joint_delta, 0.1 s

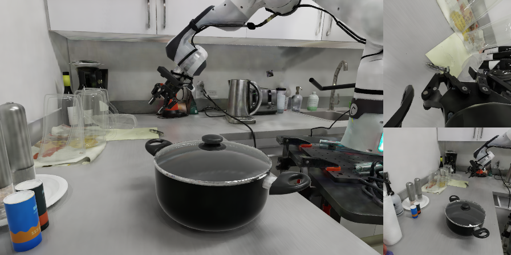R joints -37 50 13 -87 52 160 32, 734 -336 127, 63 14 -76, 75 -37 55, 62. Camera 427 687 282, 13 -96 -23, -99 -13 0

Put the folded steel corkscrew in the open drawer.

R560570437624317375462499
